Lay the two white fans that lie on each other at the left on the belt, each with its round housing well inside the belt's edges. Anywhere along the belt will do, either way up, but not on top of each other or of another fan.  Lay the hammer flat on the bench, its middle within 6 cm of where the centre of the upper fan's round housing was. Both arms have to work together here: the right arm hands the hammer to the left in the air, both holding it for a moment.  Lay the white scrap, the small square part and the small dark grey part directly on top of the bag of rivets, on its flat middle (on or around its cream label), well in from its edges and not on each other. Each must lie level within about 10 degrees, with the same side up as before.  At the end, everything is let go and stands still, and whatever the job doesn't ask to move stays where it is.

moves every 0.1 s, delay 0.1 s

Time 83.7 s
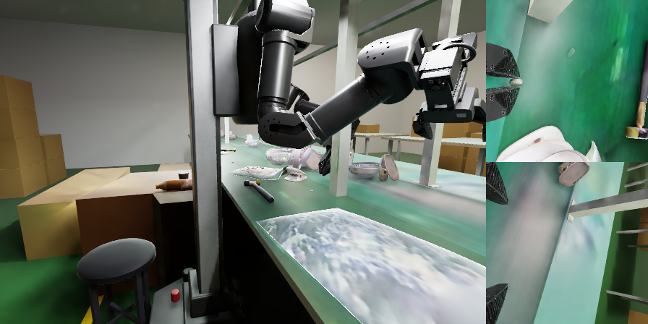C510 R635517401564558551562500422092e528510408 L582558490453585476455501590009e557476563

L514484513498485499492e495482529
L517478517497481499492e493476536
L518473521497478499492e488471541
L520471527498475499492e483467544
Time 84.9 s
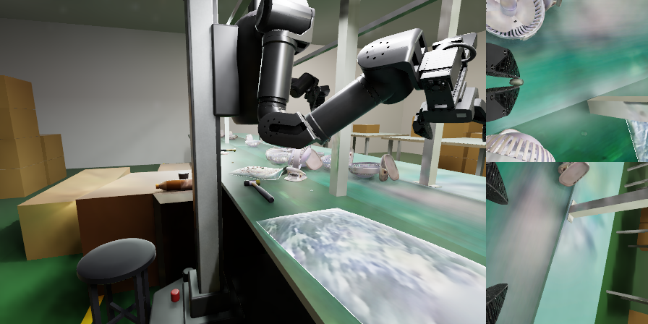C510 R635517401564558551562500422092e528510408 L596526523512582444401509492009e524441605

L460490532503476503492e443490512
L456494525503479504492e446496507
L456497516503484504492e453502503
L460498510503488503492e459505500
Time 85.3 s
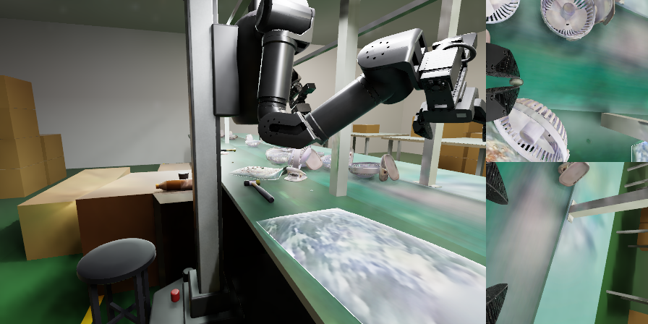C510 R635517401564558551562500422092e528510408 L580522536525585455409505460009e502437610

L466498506502491502492e467505498
L474500503501493501492e475504498
L483501501501496501492e486503498
L492501500e495501499
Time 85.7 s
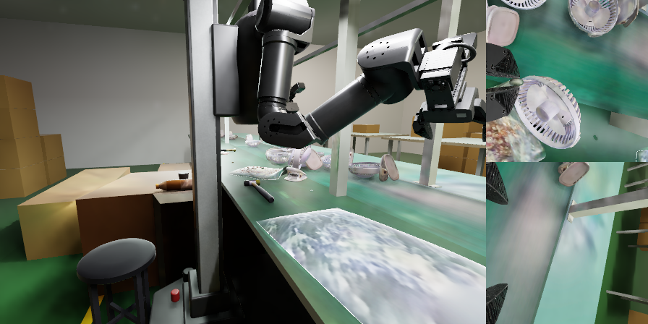C510 R635517401564558551562500422092e528510408 L569522538528587460414505449009e490439610

L498500500
hold
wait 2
L499503501500499500492e497501500
L497512503499496500492e491504498
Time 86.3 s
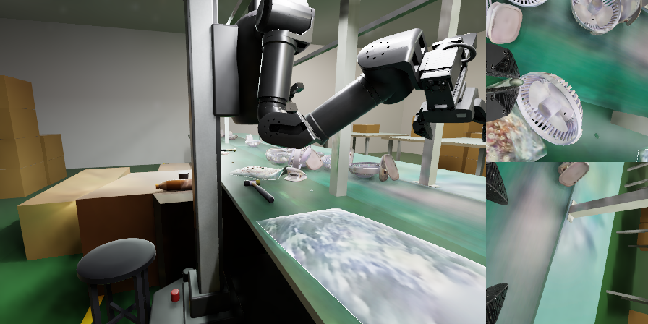C510 R635517401564558551562500422092e528510408 L568522538528588461415505448009e488440609

L492524506497492500492e481508497
L484536509496488500492e471511494
L475544510496485501492e464511491
L464549509496482502492e460510487
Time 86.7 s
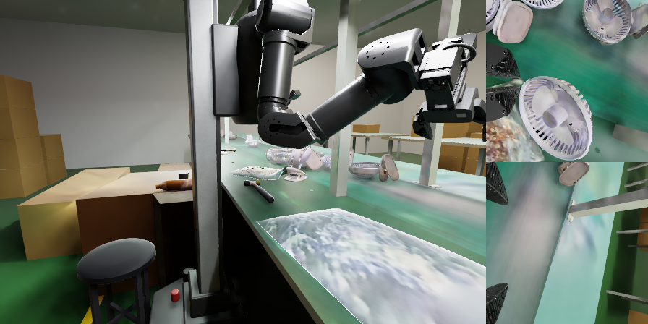C510 R635517401564558551562500422092e528510408 L566531541537585463422506438009e480442608

L455549506496480502492e455508483
L446547502496479503492e453505479
L440541497496479504492e453501475
L437534492497479504492e455496473
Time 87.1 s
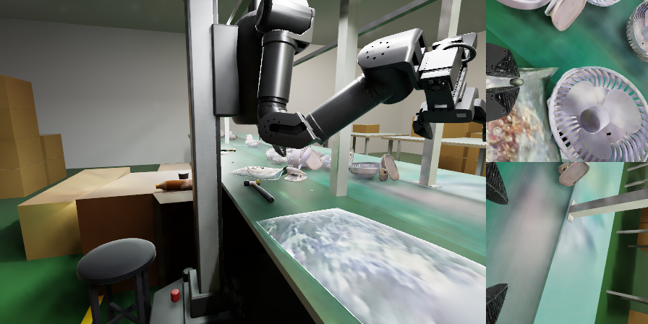C510 R635517401564558551562500422092e528510408 L551549545547583471443504418009e463445601

L438525489497480503492e459493472
L443517486497482503492e465490473
L450511486498484504492e472490476
L462506487499488503492e480492481
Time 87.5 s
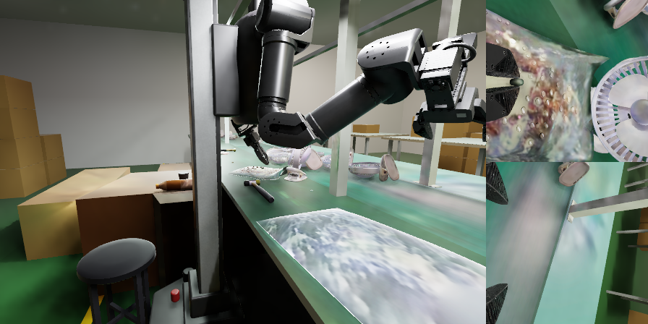C510 R635517401564558551562500422092e528510408 L530557542552584483467502406009e448443591

L476503491499493502492e488494488
L488502495499497502492e495497495
L496501499
L498500499
